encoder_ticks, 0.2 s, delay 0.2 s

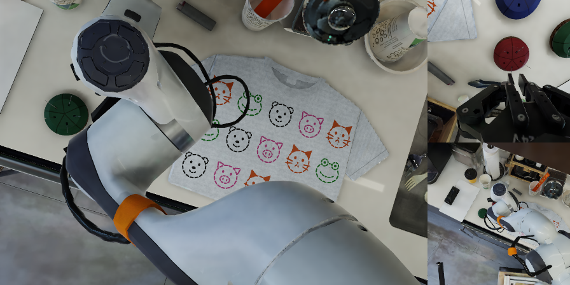R joints 22 33 9 -107 -15 151 20, 587 359 260, 18 7 -98, -36 93 0, 17. Camera 439 300 1010, 1 -15 -99, 1 -99 15
2303,2423,2156,831,1874,3763,2281,17

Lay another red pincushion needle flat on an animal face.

2299,2471,2157,860,1863,3790,2269,17
